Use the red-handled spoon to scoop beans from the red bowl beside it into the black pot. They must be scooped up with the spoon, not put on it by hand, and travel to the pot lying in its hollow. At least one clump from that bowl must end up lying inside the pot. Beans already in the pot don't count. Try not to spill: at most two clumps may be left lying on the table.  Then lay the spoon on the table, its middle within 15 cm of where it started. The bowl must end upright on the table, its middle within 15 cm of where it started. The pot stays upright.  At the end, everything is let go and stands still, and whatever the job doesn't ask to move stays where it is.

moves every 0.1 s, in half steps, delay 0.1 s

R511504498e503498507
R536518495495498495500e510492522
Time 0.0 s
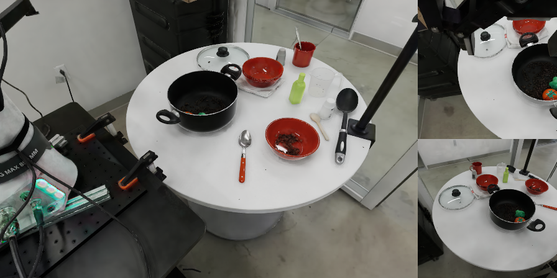C549 R445541418495595530445472579088e387450300

R579540486490494488500e521484547
R628566474484488480500e539476578
R672594460479482475500e563472607
R702620444472476476500e594472628
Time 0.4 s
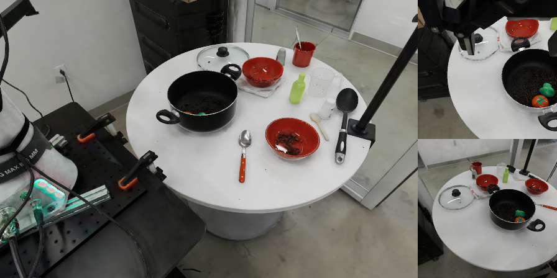C549 R458548414502597525441481578088e391449307

R720642425468470477500e626480641
R662608448474476486500e606488608
R663622432473470490500e629500605
R666640412473462492500e650514595
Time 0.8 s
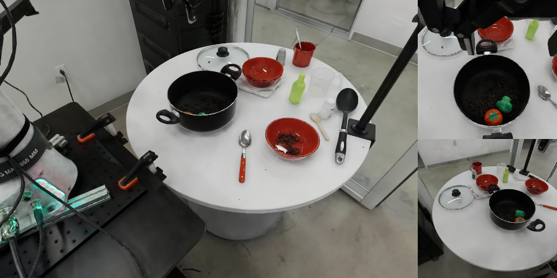C549 R484566402508599511431498572088e404447322

R679670378471452492500e679532584
R634636405478464497500e644530563
R621654392481460502500e661546550
R603664387485454505500e670562527
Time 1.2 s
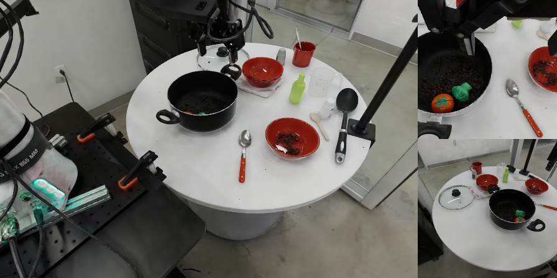C549 R505588383510600500419508558088e425450331

R593684368488446508500e683580504
R572698360492446511500e690596482
R547696373499448514500e679606466
R526680397503452513500e655608453
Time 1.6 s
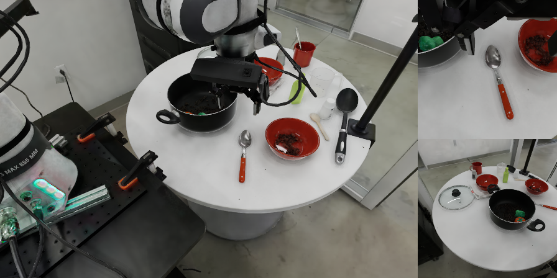C549 R515617358504600495406506533088e450462330

R512652425508458512500e625600449
R504616450509466508500e593582454
R505576475509476504500e560558466
R509538494506484499500e533534480
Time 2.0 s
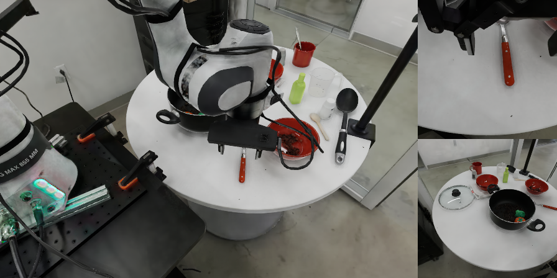C549 R514635348499600498402499519088e463471325

R513512507505490497500
R512498511503494496500
R512494509
R509494504
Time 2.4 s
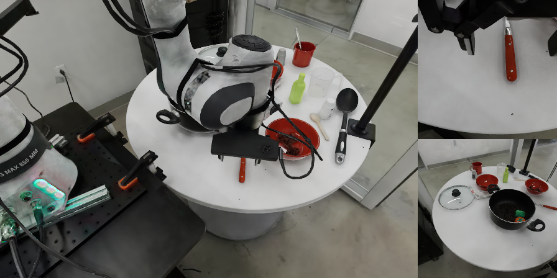C549 R514637349499600499401499517088e466475324

R510496502
R508496502
R504498501
hold
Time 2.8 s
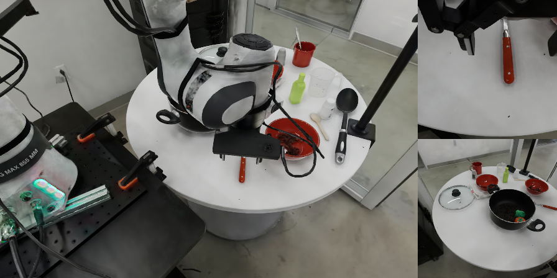C549 R515636349500600500401500516088e466475323

hold
hold
hold
R506528499500498500460
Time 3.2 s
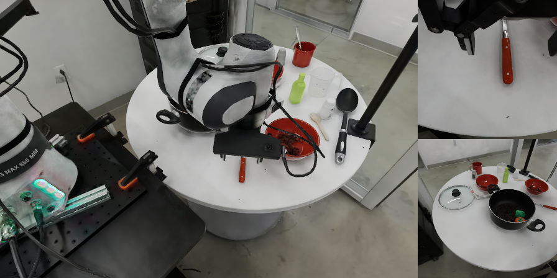C549 R515636349500600500401500515087e467476323

R511550496500498500460
R513556497500498500460
R513564495500498500460
R511562496498498500470
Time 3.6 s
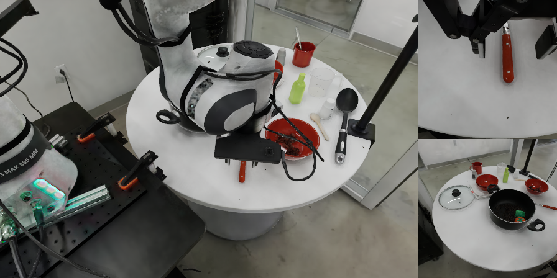C549 R516641349500600501401500515054e470479323

R511558498498498500480
R510550500496498499491
R510536500
R509530498
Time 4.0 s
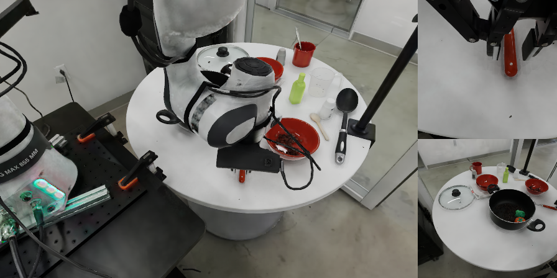C549 R516648349499600502401499514034e473484324

R509526498
R507526497
R507522497
R505524497
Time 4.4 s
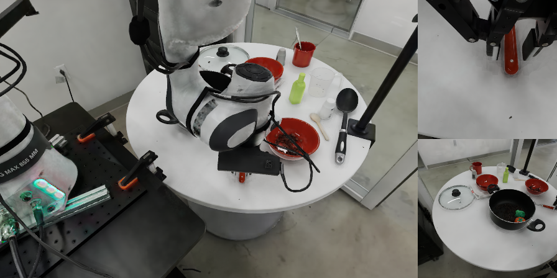C549 R516651349500600501401499513035e475487325

R505524497
R505522495
R505516495
R505512497
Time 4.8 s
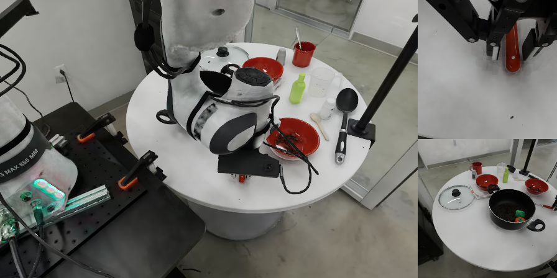C549 R516653349499600501401499513035e476489326

R505508497
R505506497
R505506497
R505506497
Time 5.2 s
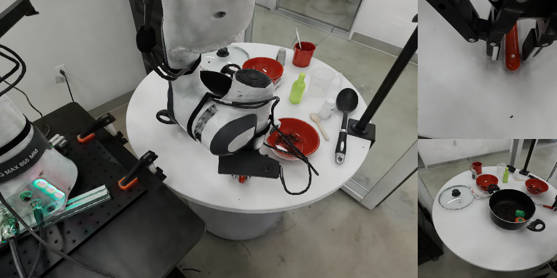C549 R517653349500600501401500513035e476489327

R502504498
hold
hold
hold
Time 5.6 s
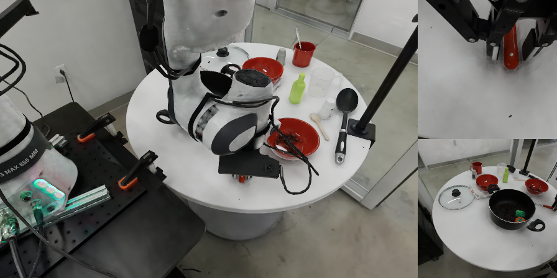C549 R517654349500600500401500514035e476490328

hold
hold
hold
R500500502502500500465
R500500500502500500465
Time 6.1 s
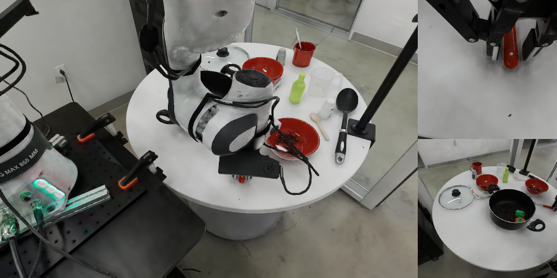C549 R517654348500600500401500514026e476490328

R500500500502500500469
R498500500500500500479
R498500502500500500484
R498500502500500500484
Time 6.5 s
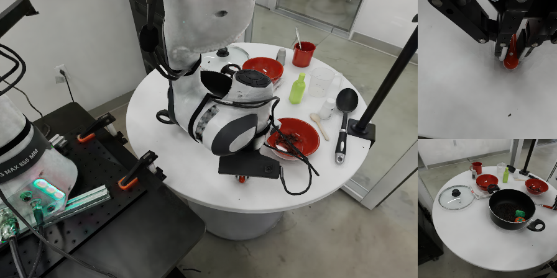C549 R518654349501600500401501514017e475488328

R498500502500500500484
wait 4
R498474502
R498450500
R498418500496500499490
R496392497492500498490
R494370491481498494490
R490358488471498490490
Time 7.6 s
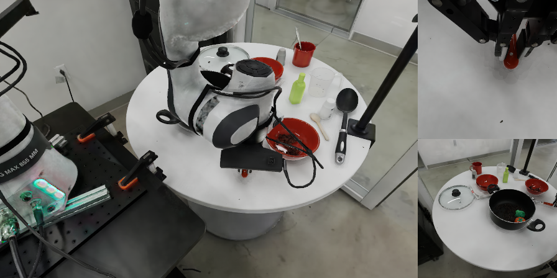C549 R520645350503600499401503513017e471483329

R512360480462498486490
R534366474455498482490
R556388469455498482490
R563412464461498484490
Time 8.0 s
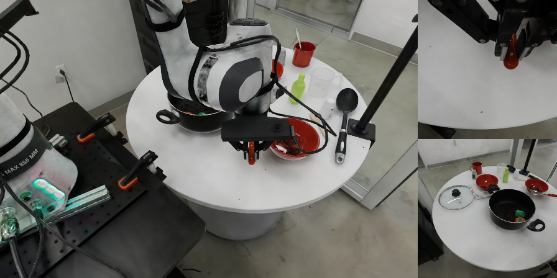C549 R524629348512598481401514509017e462472337

R565436463466500487490
R558454465472500488490
R551464470475500491490
R544470476479500492490
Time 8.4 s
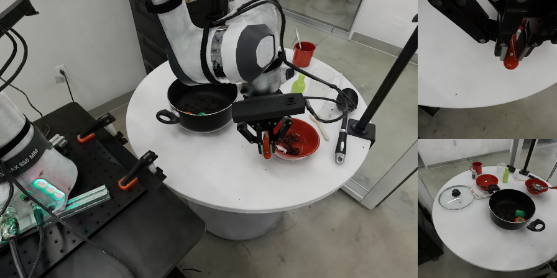C549 R533621344519593469402521506017e457469342

R539474482481500494490
R534478483483502494490
R530482484485502495490
R528484485486502497490
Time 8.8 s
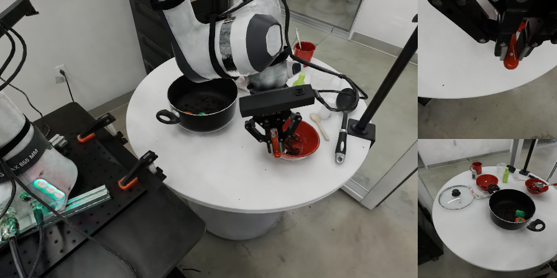C549 R537618343522591464403525504017e457469343

R525486487486500497490
R525484487486500497490
R523486488488500498490
R517488489490502498490
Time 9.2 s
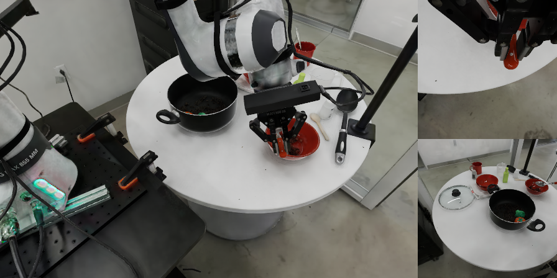C549 R540617342523589461403526502017e457470344

R512490490492502498490
R510492492492502498490
R508492491492502498490
R508492493492502498490
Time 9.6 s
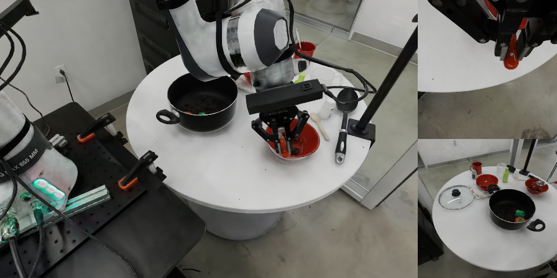C549 R541617341524589460404527502017e457470344

R505492495494502499490
R505494497
hold
hold
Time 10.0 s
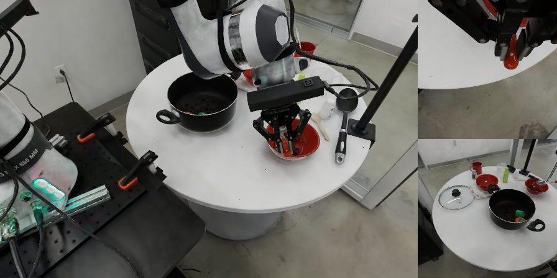C549 R541616341524587458404527502017e457470345

hold
hold
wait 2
R511490498487502495490
R525478497474502488490
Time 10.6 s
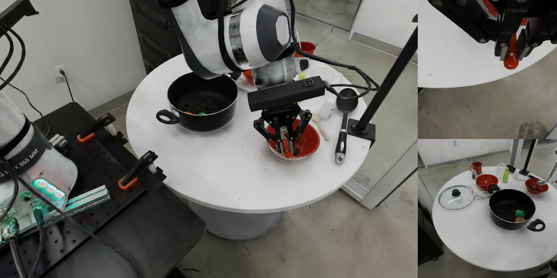C549 R542616340524587457404527502017e456471347

R537468500461504484490
R546464504455504480490
R550466504454504478490
R553470503452504478490
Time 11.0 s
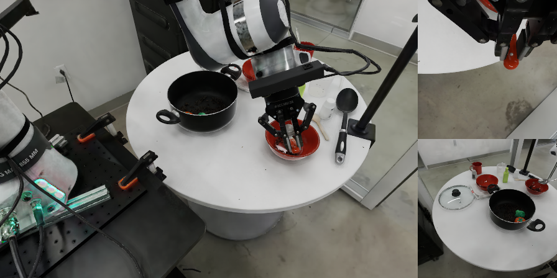C549 R546610340529574439407536498017e455473353

R553478501452504478490
R555482501452504478490
R558496504452504478490
R562510505452504476490
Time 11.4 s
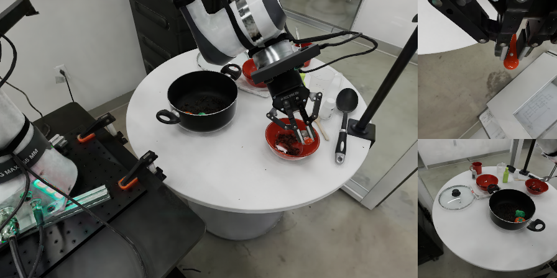C549 R554605340535550421412546489017e456484365

R539536516458502477490
R517558528462500478490
R493566531469500481490
R483566533475498484490
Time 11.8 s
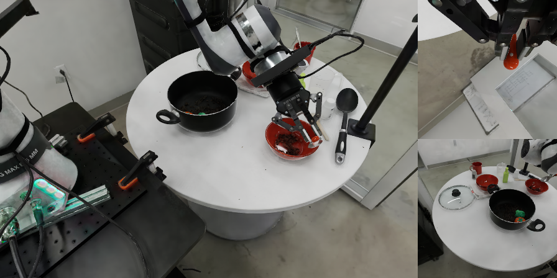C549 R556610344539533414416552482017e457495373

R483554525484500490490
R486546518491502494490
R490540508
R491542502
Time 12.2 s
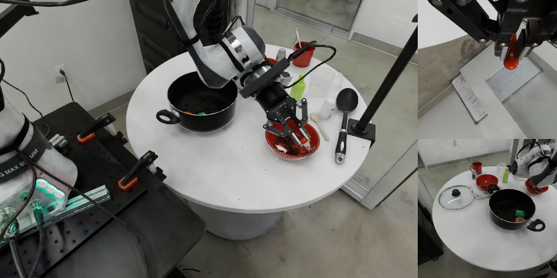C549 R554616348543524413420555475017e456506379

R476540497507506508490
R460540496512506513490
R452536496521506519490
R448536493530508525490
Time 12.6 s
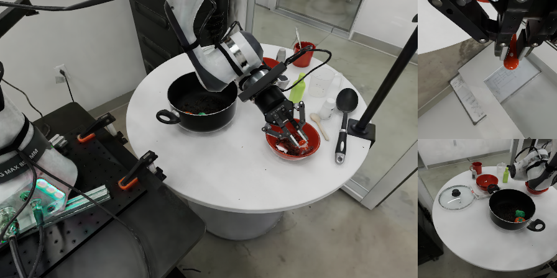C549 R553620349544525414420554475017e456506379

R451532490537508528490
R455532489542508533490
R457530491544506536490
R457530493543506538490
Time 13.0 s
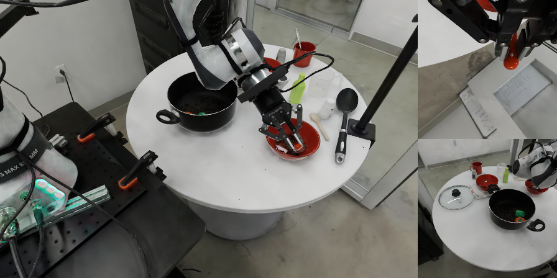C549 R551623349540541418415550484017e458501375

R451528502538506534490
R445526511534504532490
R441526518531502529490
R438528522529502528490
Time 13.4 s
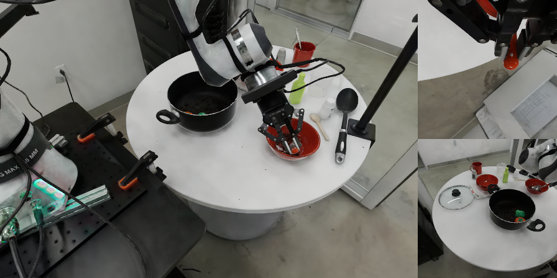C549 R549626349535554424411544490017e460496371

R435516525527502528490
R437506526525502526490
R446504521529502528490
R458504514535502530490
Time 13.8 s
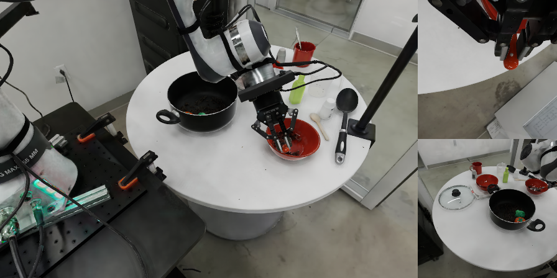C549 R544628353531563428408538494017e460492367

R468508506538502533490
R476510499540502533490
R476512497540500533490
R477512501542500531490
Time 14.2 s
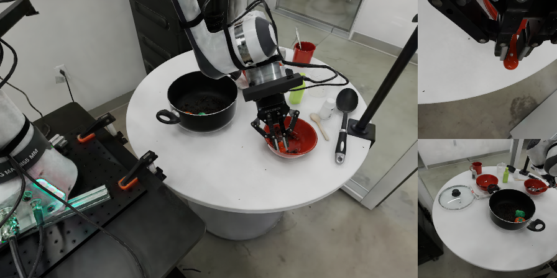C549 R544630353521577440403526500017e464488359

R477510503541500531490
R480510506541498531490
R485512511541498529490
R490514516541498529490
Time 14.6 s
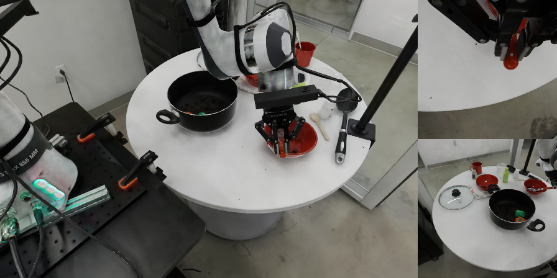C549 R543633352511586451401515504017e467486351

R496506509541498527490
R505496503542498525490
R514472491538498522490
R521450480535498520490
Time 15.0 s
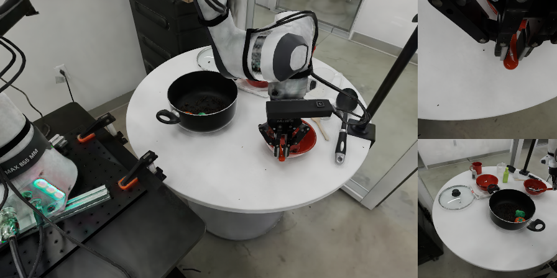C549 R544634350499594465400502506017e471485341

R518422483528496514490
R508402489520496510490
R500392500513496507490
R491388506511498506490
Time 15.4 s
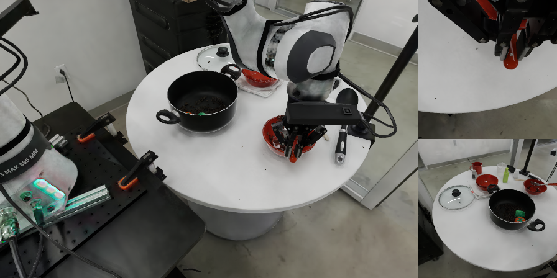C549 R549625346496596474400497506017e470481333

R482418508509498506490
R476448507509498506490
R475474503507496506490
R475490503507496506490
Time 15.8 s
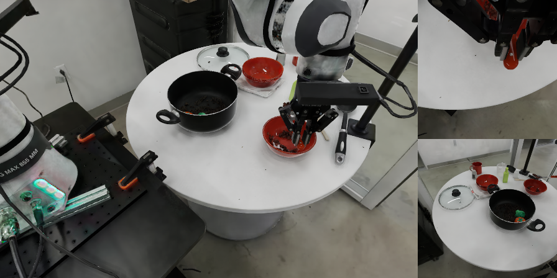C549 R549615347496597474400497506017e467476331

R477492503507498506490
R481490504507498506490
R485488503507498504490
R489488502
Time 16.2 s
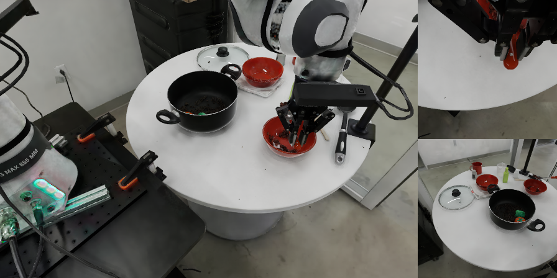C549 R547615347494597476400495505017e466476331

R494490501
R498496502
hold
R502504502
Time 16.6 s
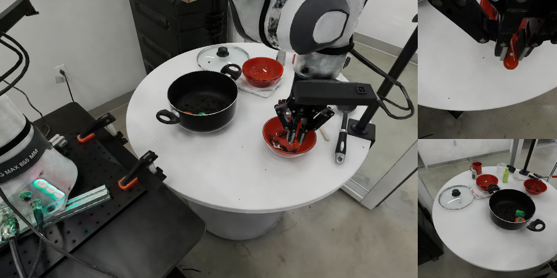C549 R546614347493597477400494504017e465474330

R504504501
R504504501
R506504501
R504504501
R506504501
R506504501
R506504501
R504504501
R504504501
R504504501
R502504498
R502504498
hold
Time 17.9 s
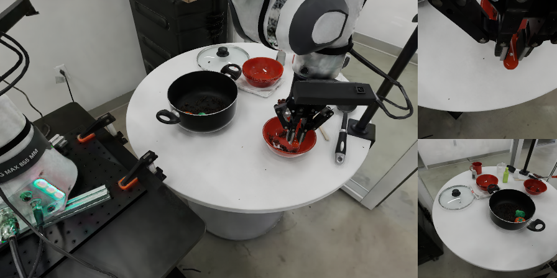C549 R546614347493597478400494504017e465474330

hold
hold
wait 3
R481498521498492498490
R459496540496482497490
